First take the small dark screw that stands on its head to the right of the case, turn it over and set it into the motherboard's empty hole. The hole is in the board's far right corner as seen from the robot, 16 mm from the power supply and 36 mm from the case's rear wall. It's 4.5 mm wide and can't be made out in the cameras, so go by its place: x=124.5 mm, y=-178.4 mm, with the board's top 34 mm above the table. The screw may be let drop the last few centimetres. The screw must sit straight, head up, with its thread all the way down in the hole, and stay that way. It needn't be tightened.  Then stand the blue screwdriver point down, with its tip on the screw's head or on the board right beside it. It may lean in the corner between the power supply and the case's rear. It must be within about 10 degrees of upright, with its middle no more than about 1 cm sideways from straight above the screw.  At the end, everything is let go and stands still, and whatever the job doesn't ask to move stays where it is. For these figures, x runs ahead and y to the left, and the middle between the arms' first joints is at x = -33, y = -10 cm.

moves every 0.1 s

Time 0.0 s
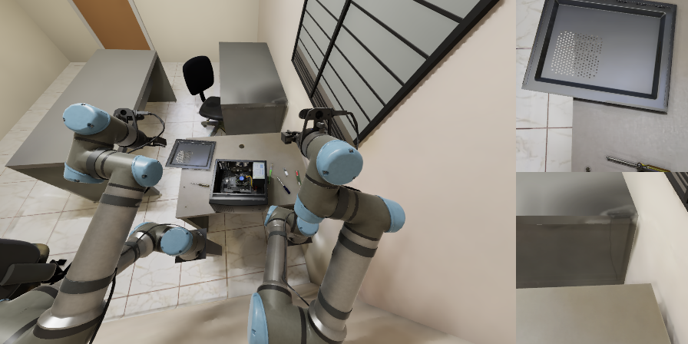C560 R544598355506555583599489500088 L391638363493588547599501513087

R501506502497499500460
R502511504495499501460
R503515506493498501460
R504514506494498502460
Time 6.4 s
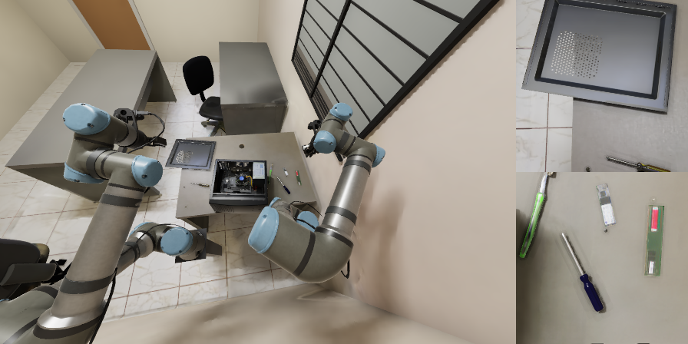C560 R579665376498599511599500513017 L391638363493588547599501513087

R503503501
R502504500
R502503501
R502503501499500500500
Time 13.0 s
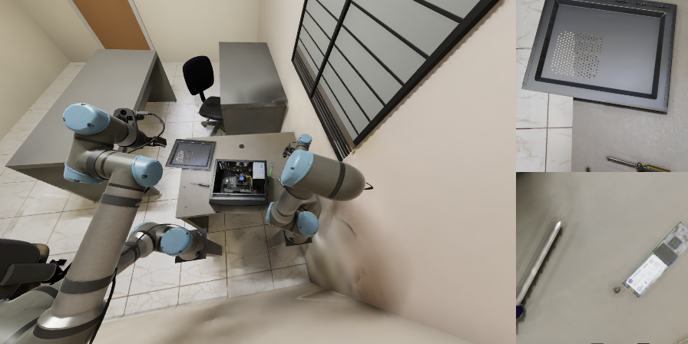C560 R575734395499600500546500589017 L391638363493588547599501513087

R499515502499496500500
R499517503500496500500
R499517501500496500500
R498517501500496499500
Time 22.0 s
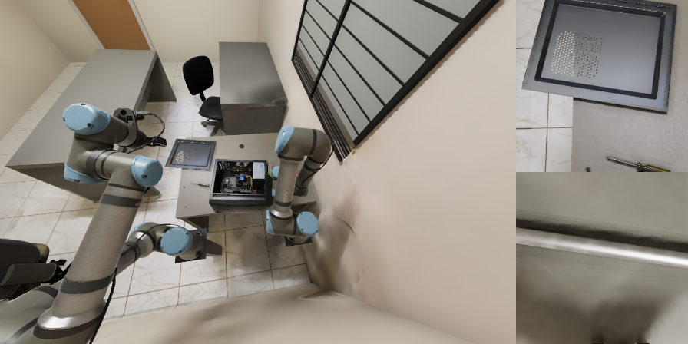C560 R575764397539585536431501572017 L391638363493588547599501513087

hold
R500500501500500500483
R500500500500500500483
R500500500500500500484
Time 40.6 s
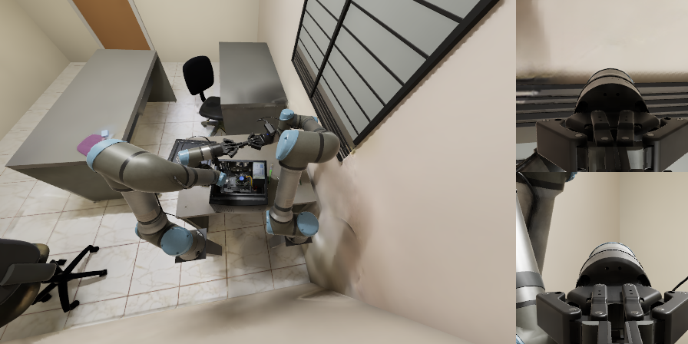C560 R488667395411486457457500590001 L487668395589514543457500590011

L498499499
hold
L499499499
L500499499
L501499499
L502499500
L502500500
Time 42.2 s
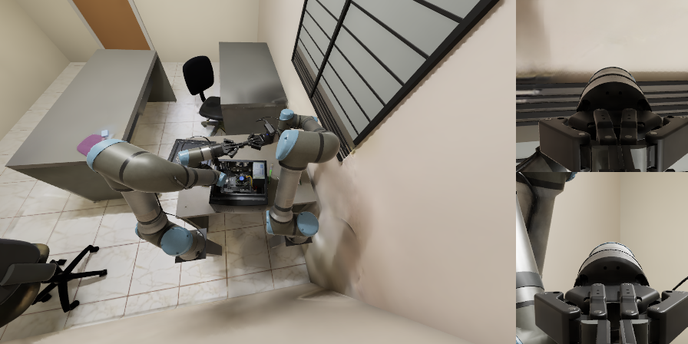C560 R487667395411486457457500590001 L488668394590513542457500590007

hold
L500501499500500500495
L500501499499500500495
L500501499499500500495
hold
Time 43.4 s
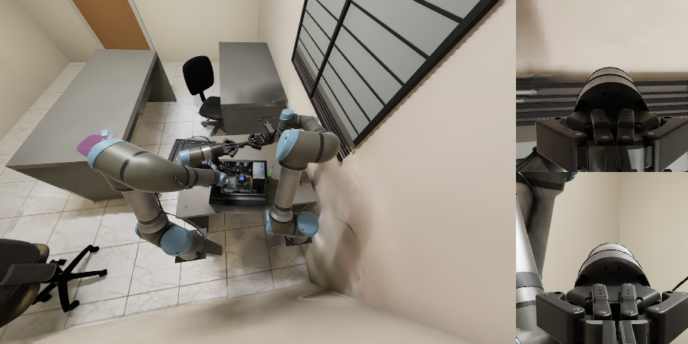C560 R488667395411486457457500590001 L488668395589513543457500590005

L502501500
L501501499
hold
L500501499
L500500500
hold
L500500500
L499500499
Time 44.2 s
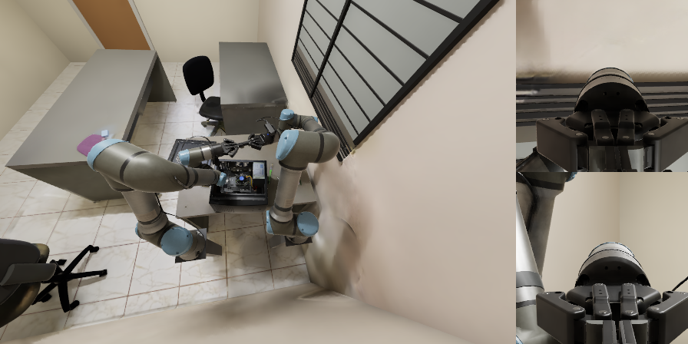C560 R488667395411486457457500590001 L488668395589514543457500590005

L498499499
L497499499
L498499499
hold
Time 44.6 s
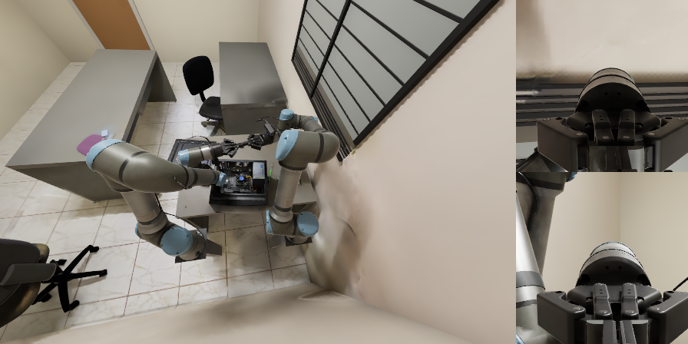C560 R487667395411486457457500590001 L487668395589514542457501590005

hold
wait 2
R501500501500500500516
R501500501500500500516
R501500501500500500516
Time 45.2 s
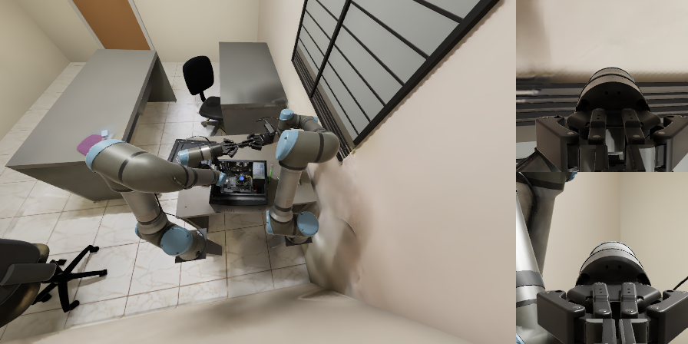C560 R487667395411486457457500590016 L487668394589514542457500590005

hold
hold
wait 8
R505503502500501498500 L495500497
R510505504501501496500 L490500495500499501495
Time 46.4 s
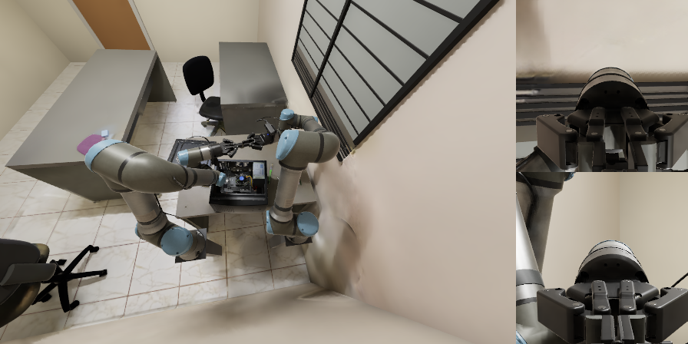C560 R489668396410487457457500590018 L486668394589514543457500590005

R514506504502502495500 L487500492
R514505503502501495500 L488500492
R512505503502501496500 L490500494499500501495
R510508501503502492500 L491502492498499503495
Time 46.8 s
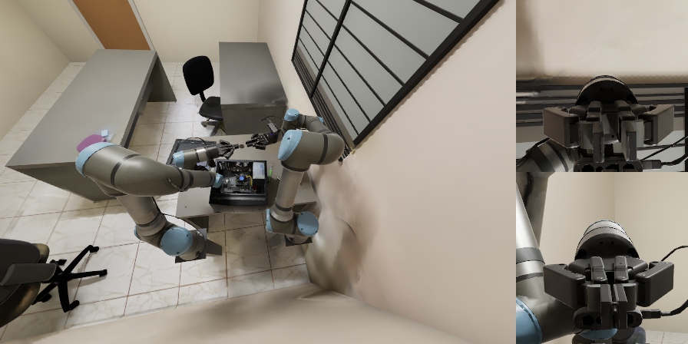C560 R493670397409494459458501591018 L482668391589515544456500590005

R509511499505504488500 L491505490497498506495
R508511497505504487500 L492507490497498506495
R508511498505504487500 L494507490496498507495
R508512498505504486500 L495509489495497507495
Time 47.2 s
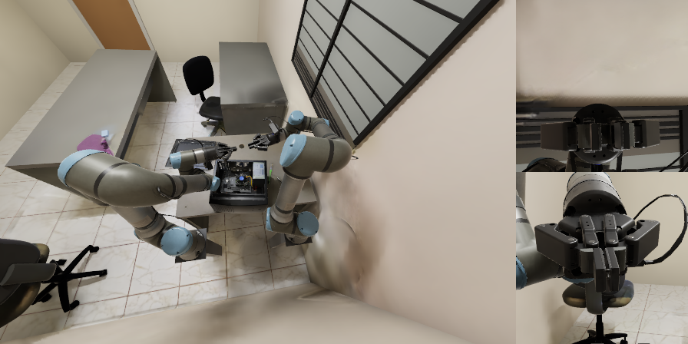C560 R497675397408511463463502593018 L479670388586524545453500588005

R508511498505504487500 L496508489496497507495
R507512498505504487500 L497510491496497507495
R508513497505504486500 L498511491496498508495
R508512497505504486500 L498510491496498508495
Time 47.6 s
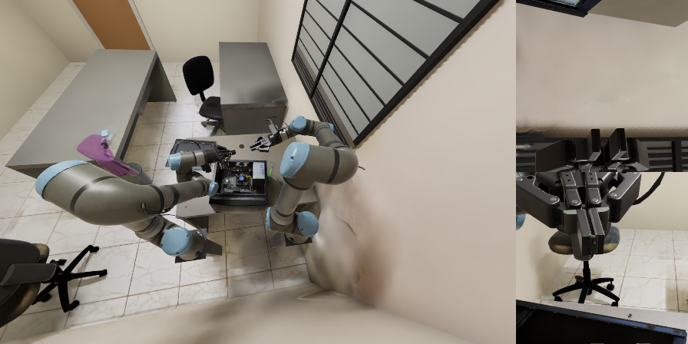C560 R500680396410530469468502595018 L477673384581535547450500587005

R507512498505504487500 L499511493496498508495
R506514499504504487500 L500513495495498508495
R506514499504504487500 L500514496495498508495
R506515498503503487500 L500514496495498507495
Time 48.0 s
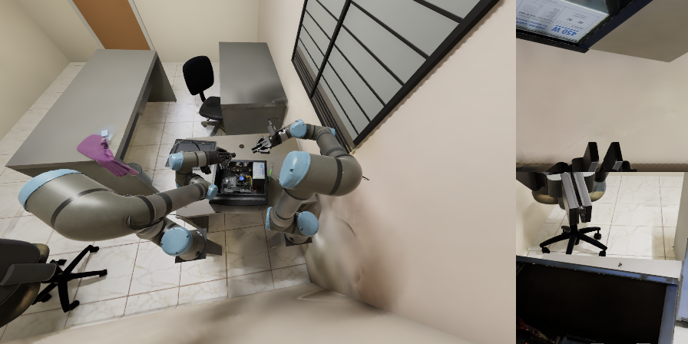C560 R502685396415546476474502596018 L477678382576545547448500585005

R505515498503504487500 L501514496495498507495
R505516499503504486500 L501515496495498508495
R503510499502503491500 L501509497497499505495
R503510499502502491500 L501510498497499505495
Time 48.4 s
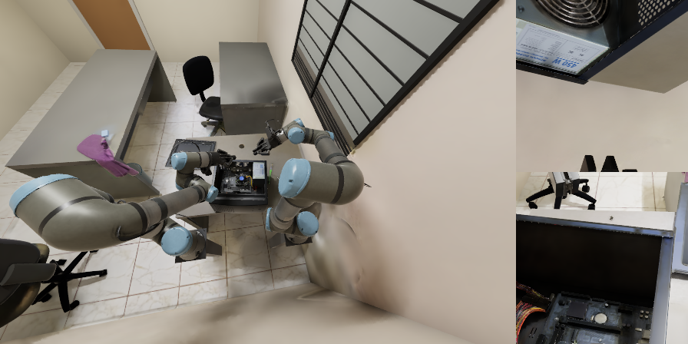C560 R504690396421559481478502598018 L477682381571554546446500584005

R502512499502503491500 L502512499497499505495
R503516499502504487500 L502515499495499507495
R502513499501503491500 L502510499497499505495
R503512499501503490500 L503510500496499505495
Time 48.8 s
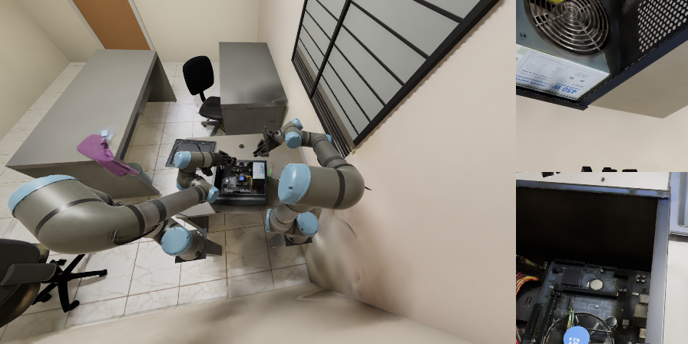C560 R505694396429569485483503598018 L477687381566561544444500583005

R503514500502503490500 L504513501496499506495
R503516500502504488500 L504516501495499507495
R502513500502503491500 L503512501497500505495
R502512499501503490500 L503512501497500505495
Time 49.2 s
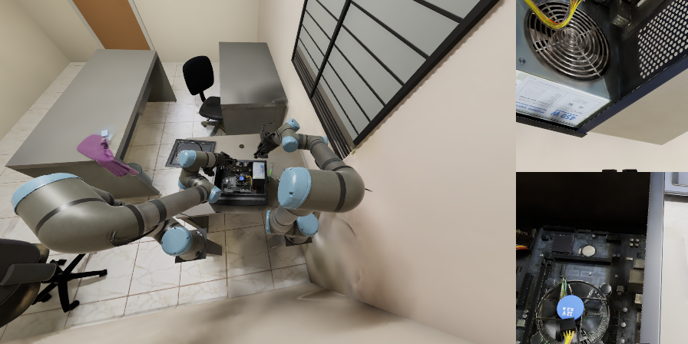C560 R507700396438578490487503599018 L478691381561567542444500583005

R503513499501503490500 L504514502496500505495
R503515499501503489500 L504516502495499506495
R503513500502503490500 L504514502496499506495
R502512500502502491500 L503512501497499505495
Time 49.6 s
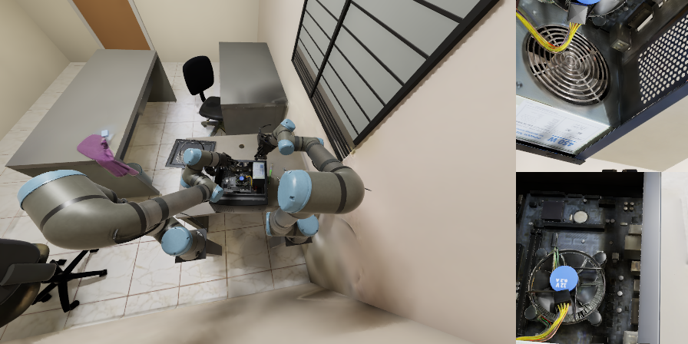C560 R508704397449586493492503600018 L479696382556573539443500582005

R502511499501502492500 L504511501497500505495
R502510499501502493500 L503511501496500504495
R501509499501502493500 L503509501497500504495
R501509499501502494500 L502509501498499503495
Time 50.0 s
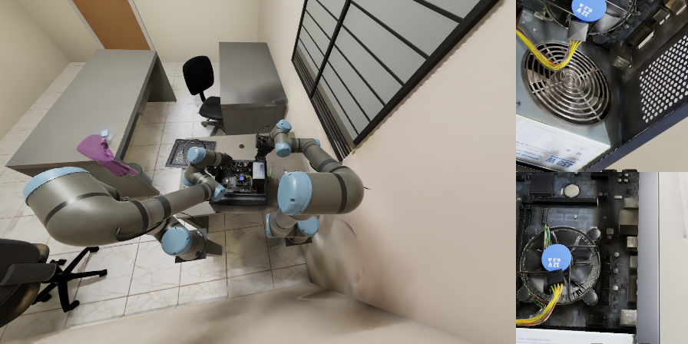C560 R509708397457590496495502600018 L480700382552577537443500582005

R501508499500502495500 L503508501498499503495
R501507499500502496500 L503507501498500503495
R501506499500501496500 L502506501498500502495
R500506499501501496500 L502506501498500502495
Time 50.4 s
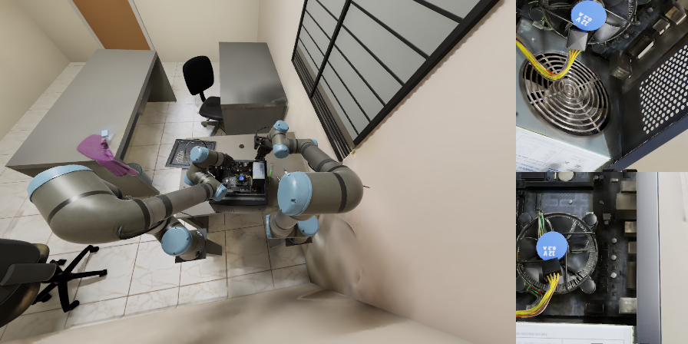C560 R509710397462593497497502600018 L481702382549580535442500582005

R501505499501501496500 L502506501
R500505499501501497500 L502505501498500502495
R501505499500500497500 L502505500
R500505499500500497500 L502504500499500502495
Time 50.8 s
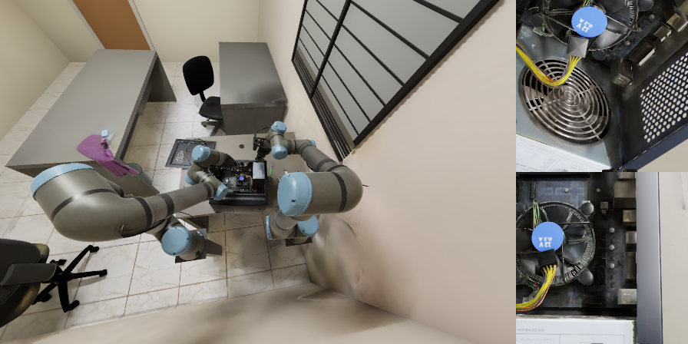C560 R510712397466594498498501600018 L481703383548581534442500581005

R500504499 L501504500499500502495
R500502500501501498500 L501504500
R500502500 L501503500499500501495
R500503499500501498500 L502504500499499501495
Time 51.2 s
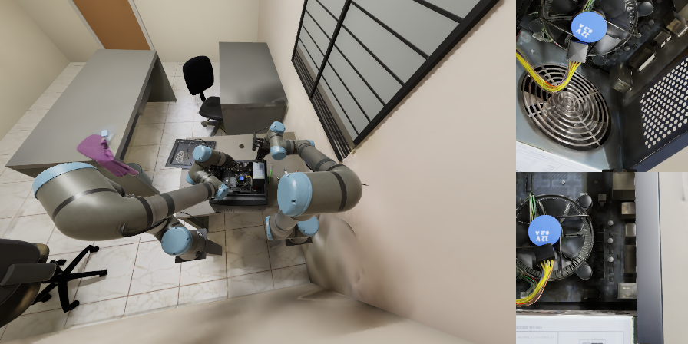C560 R510713397469595499499501600018 L481704383546582533442499581005

R500503500500501498500 L502504500499499502495
R500504500500501497500 L502504501
R500502500 L501503501499500502495
R500502500501500498500 L501503501
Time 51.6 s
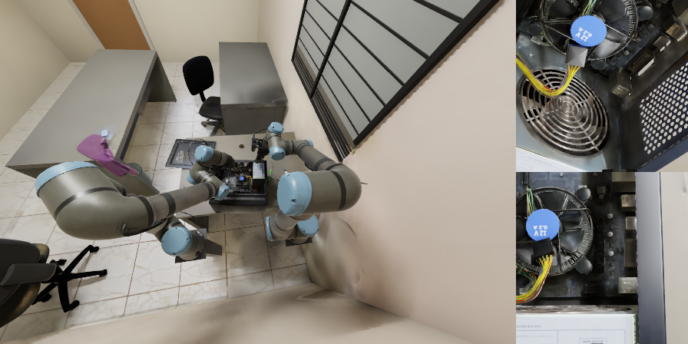C560 R510714397472596499500501600018 L481705383544583533441499581005

R500502500 L501503500
R500503500501500498500 L502504500499500501495
R500503499500501498500 L502504500
R500502499 L501503500
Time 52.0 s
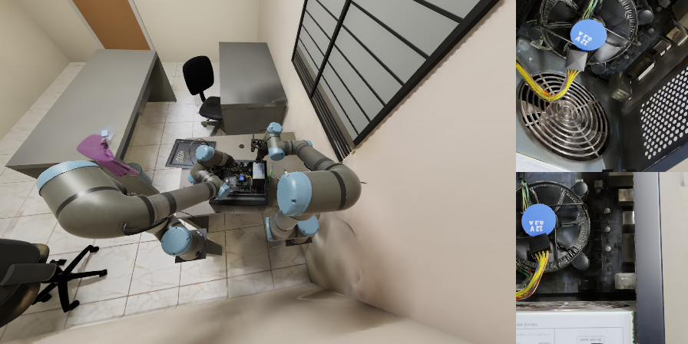C560 R511715397474597500501500600018 L482706383543584532441499581005

hold
hold
hold
L505505502
L509509503
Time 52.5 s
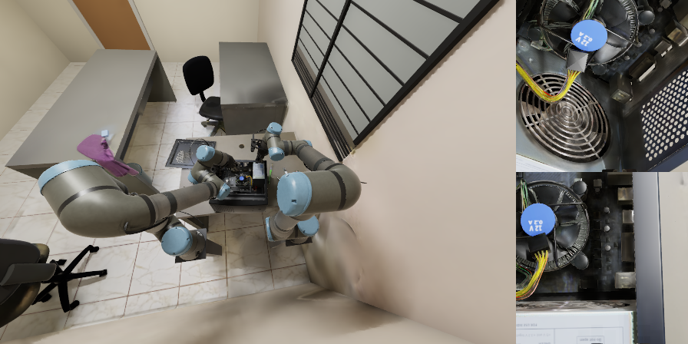C560 R511715397474597500501500600018 L482707383543584532441499581005

L511512505
L511512505
L511512505
L511512504
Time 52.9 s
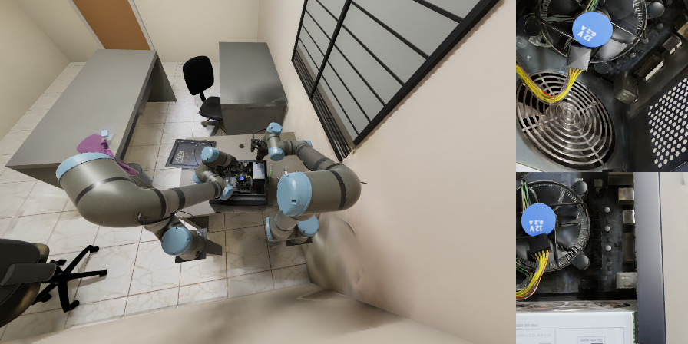C560 R510715397474597500501500600018 L486712385543584532441499581005

L511512505
L507508503
L506509503
L506510503
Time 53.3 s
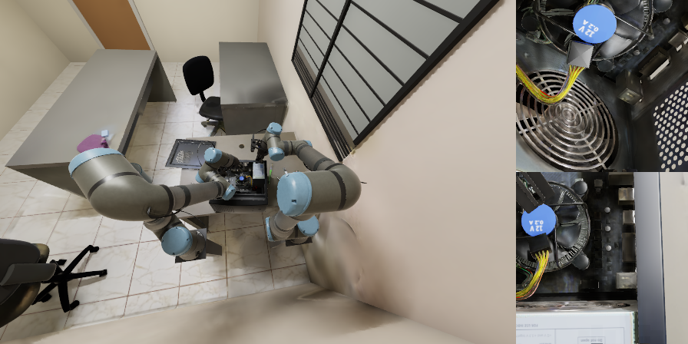C560 R510715397474597500501500600018 L489715386543584532441499581005

L508515503
L508514504
L508515503
L507514504
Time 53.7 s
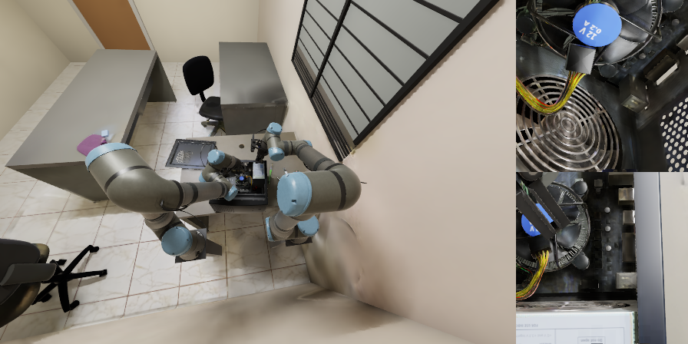C560 R510715397474597500501500600018 L492720387543584532441499581005

L507512503
L504508502
L503508501
L502509501
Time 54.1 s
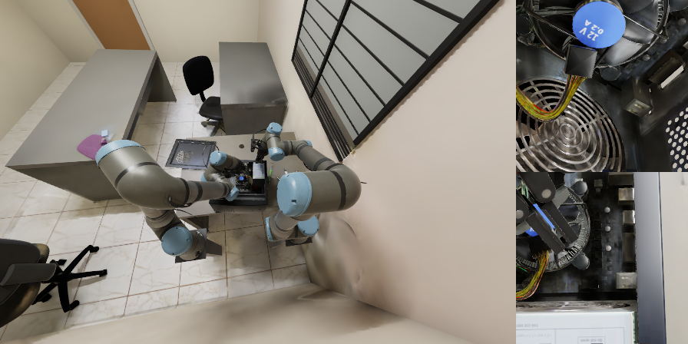C560 R510715397474597500501500600018 L493724388543584532441499581005

L502511501
L502509501
L502509500
L502508500
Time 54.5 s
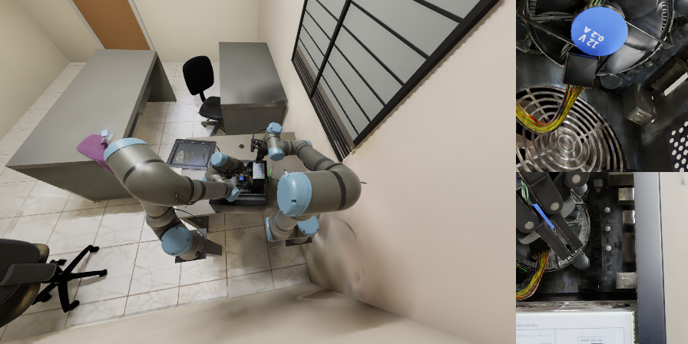C560 R510715397474597500501500600018 L494727389543584532441499581005

L502507500
L501507501
L501506501
L501506501
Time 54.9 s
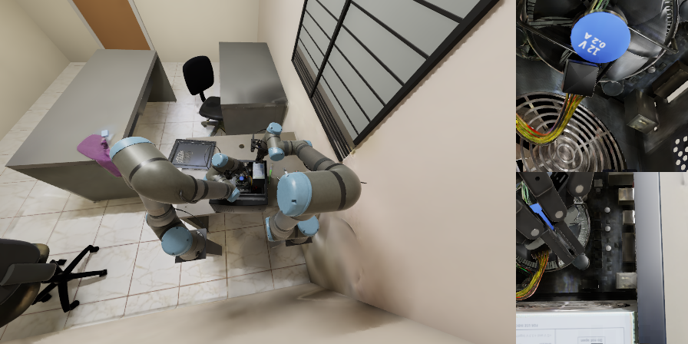C560 R510715397474597500501500600018 L494729389543584532441499581005

L501504500
L501504500
L501504500
L500504500
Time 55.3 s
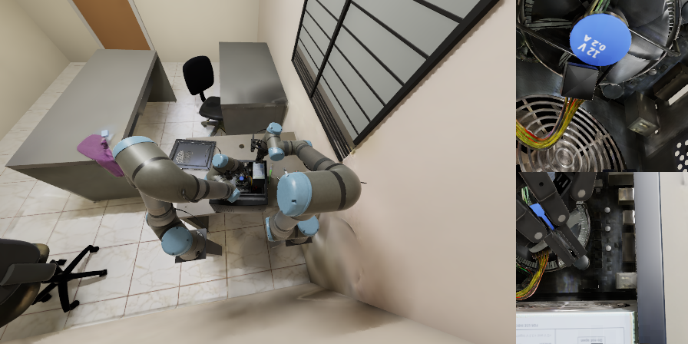C560 R510715397474597500501500600018 L495730389543584532441499581005

L501504500
L501503500
L501504500
L500503500
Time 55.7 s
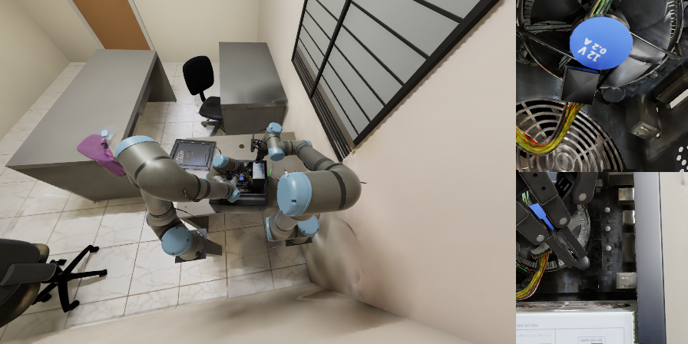C560 R510715397474597500501500600018 L495731389543584532441499581005

L501503501
L501503500
L501504500
L501503500
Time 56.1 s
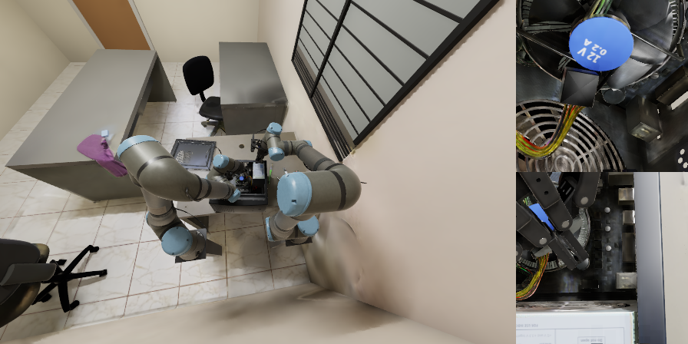C560 R510715397474597500501500600018 L495732389543584532441499581005

L500504500
L500503500
L500502500
hold
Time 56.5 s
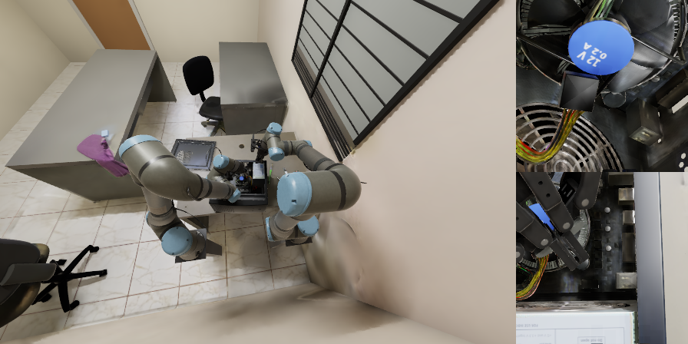C560 R510715397474597500501500600018 L495733389543584532441499581005

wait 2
L502507500
L503512500
L505516499
L505515499
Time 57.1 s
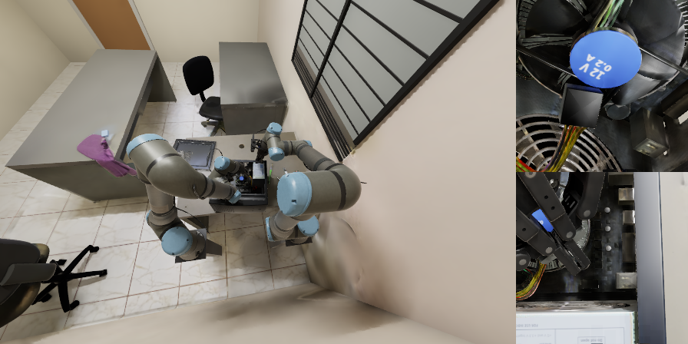C560 R510715397474597500501500600018 L496737389543584532441499581005

L503510499
L502510500
L502510500
L503512499
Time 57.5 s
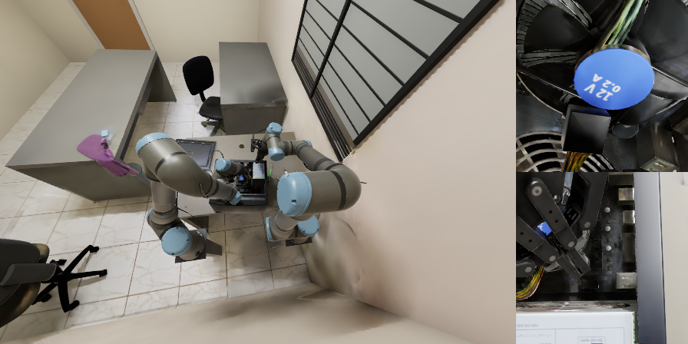C560 R510715397474597500501500600018 L497741389543584532441499581005

L503510499
L502507500
L502507502
L502506504
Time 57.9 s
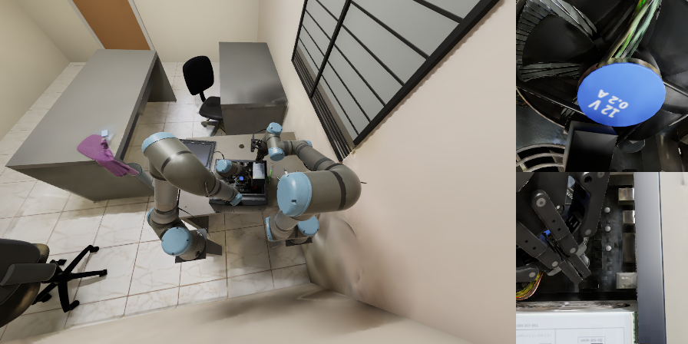C560 R510715397474597500501500600018 L498744389543584532441499581005

L502506504
L501503503
L502503503
L502503504
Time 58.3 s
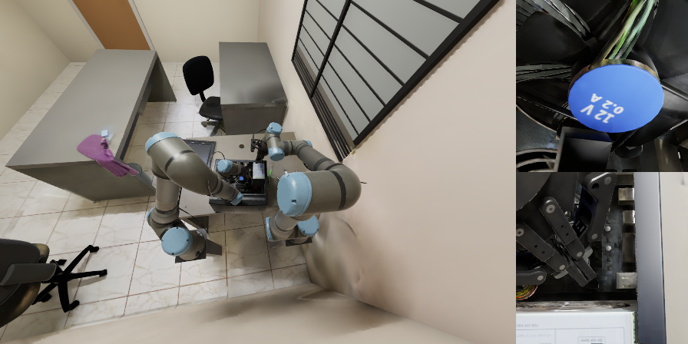C560 R510715397474597500501500600018 L498745390543584532441499581005

L502504504
L501503504
L501502503
L501502503
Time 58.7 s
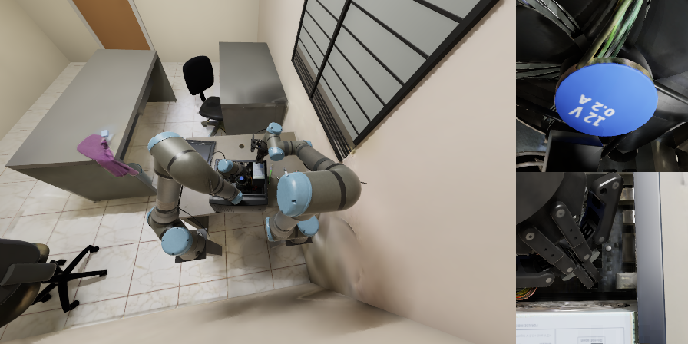C560 R510715397474597500501500600018 L499747392543584532441499581005

L502502502
L502502503
L502501503
L501501503
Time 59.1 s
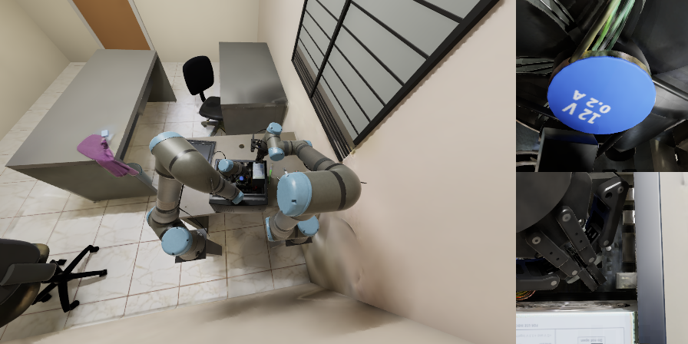C560 R510715397474597500501500600018 L499747393543584532441499581005

L501502502
L501502502
L501502502
L501501502
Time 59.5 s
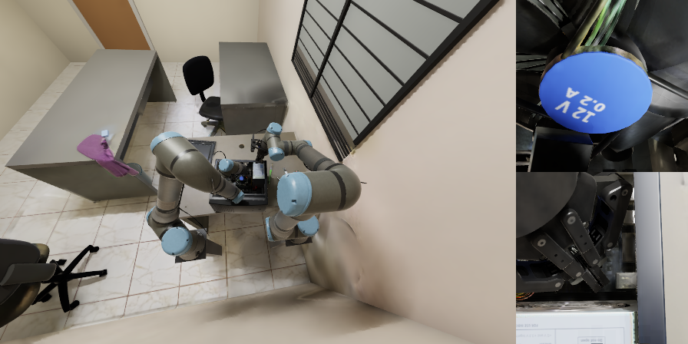C560 R510715397474597500501500600018 L500748393543584532441499581005

L500502502
L501501502
L500502501
L500502500
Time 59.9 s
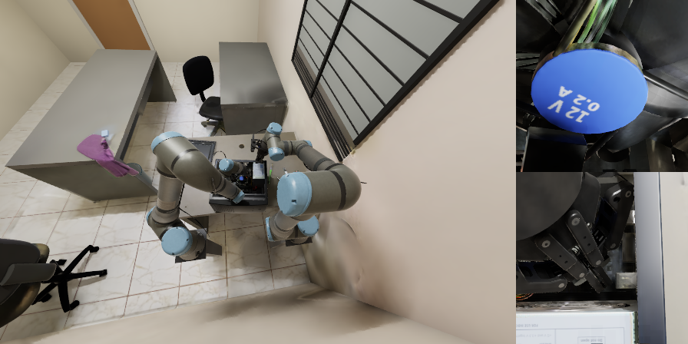C560 R510715397474597500501500600018 L500748394543584532441499581005

L500503500
L500502500
hold
hold
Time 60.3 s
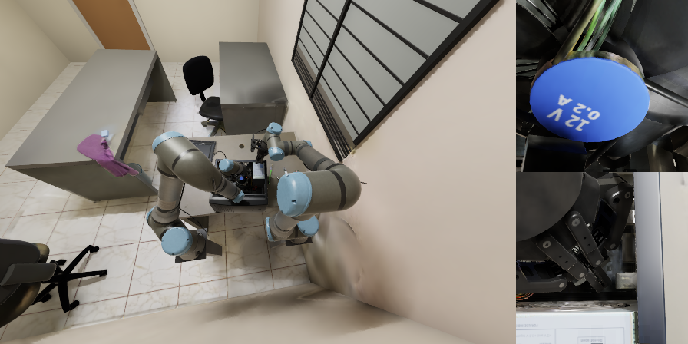C560 R510715397474597500501500600018 L500749394543584532441499581005

hold
hold
hold
hold
hold
L501500500
L501501500
L501502500
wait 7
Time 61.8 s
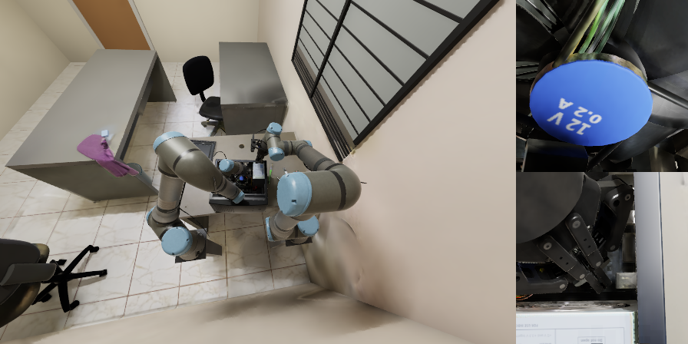C560 R510715397474597500501500600018 L500749394543584532441499581005

L500500500499500500514
L500500500499500500507
L500500500499500500507
hold
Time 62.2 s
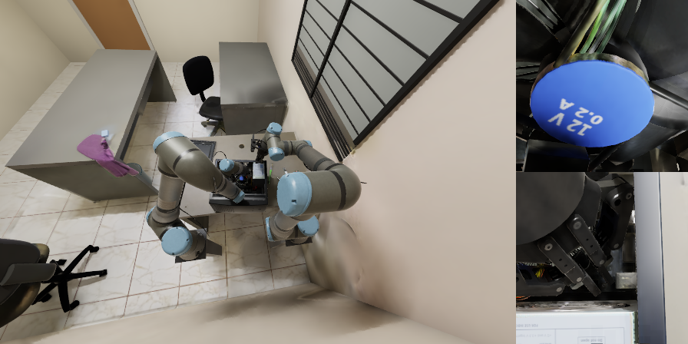C560 R510715397474597500501500600018 L500750394543585531441500581012

hold
hold
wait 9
R505500497500502500509 L499499499
R510500494500504501509 L499497498
